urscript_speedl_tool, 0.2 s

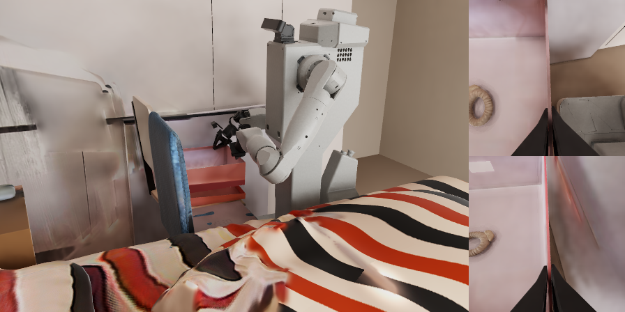R -104 775 2260, -68 71 -17, -23 1 97, 5. L 11 781 2122, -20 79 57, 95 1 32, 4. Camera 958, 0 34 94, 100 0 0

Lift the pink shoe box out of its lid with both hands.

speedl(in_tool([0.006, -0.002, -0.008, 0.00, 0.00, 0.00]), a=5) # right
rq_move(255) # right
speedl(in_tool([0.010, -0.010, -0.011, -0.01, -0.01, 0.01]), a=5) # left
rq_move(255) # left
